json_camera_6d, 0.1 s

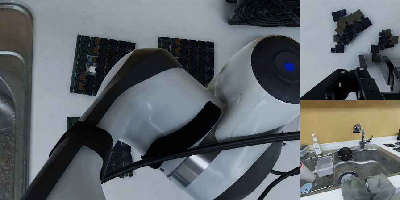R 82 57 704, -12 25 96, -53 -83 15, 25. Camera 699, 12 -23 -97
{"arm": {"position": [0.082, 0.057, 0.704], "rotation": [-0.836, 0.496, -0.234, -0.535, -0.832, 0.147], "gripper": 0.025}}

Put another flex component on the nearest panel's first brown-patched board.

{"arm": {"position": [0.077, 0.056, 0.707], "rotation": [-0.847, 0.482, -0.225, -0.517, -0.845, 0.136], "gripper": 0.025}}
